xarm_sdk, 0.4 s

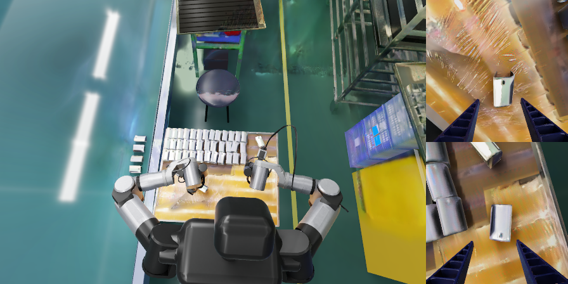R 378 -166 72, 39 -12 -91, -28 -96 0, 63. L 272 143 77, 0 0 -100, 88 -47 0, 61. Camera 68 48 1319, 34 2 -94, 4 -100 -1
right.set_servo_cartesian([378.0, -166.5, 72.0, 179.8, -24.0, -16.2])
right.set_gripper_position(517)
left.set_servo_cartesian([272.3, 142.9, 77.1, 180.0, -0.1, 62.1])
left.set_gripper_position(500)

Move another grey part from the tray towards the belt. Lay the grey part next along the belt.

right.set_servo_cartesian([382.3, -171.8, 68.7, 179.8, -24.0, -18.7])
right.set_gripper_position(524)
left.set_servo_cartesian([273.5, 134.4, 72.8, 180.4, 0.1, 61.3])
left.set_gripper_position(501)
